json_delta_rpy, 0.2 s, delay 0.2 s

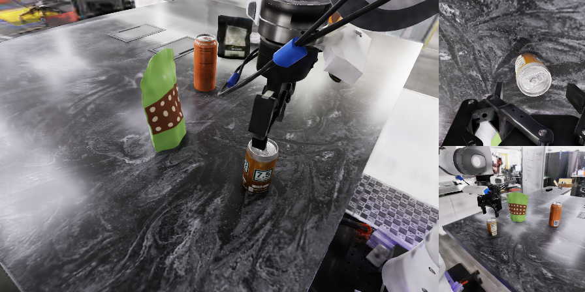R 363 100 133, 0 0 -100, -16 99 0, 89. Camera 215 469 425, 43 -63 -65, -80 -60 5

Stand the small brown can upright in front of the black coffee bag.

{"arm": {"position": {"x": -0.1, "y": 0.3, "z": -1.9}}}
